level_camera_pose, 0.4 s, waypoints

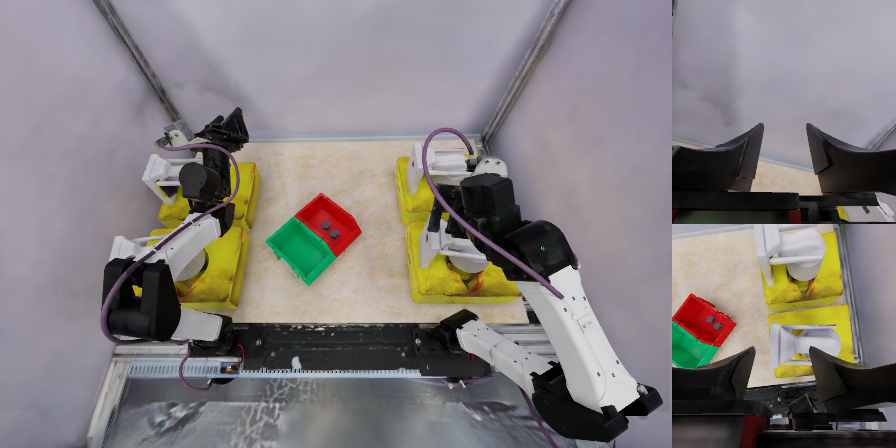R 243 562 332, 8 62 78, 99 3 -12, 83. L -277 470 569, -6 -46 89, 85 -49 -20, 63. Camera 857, -3 87 49, 100 3 0
R561641333508562578599503488083 L431618392494454589585451480063

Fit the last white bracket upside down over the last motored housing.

done
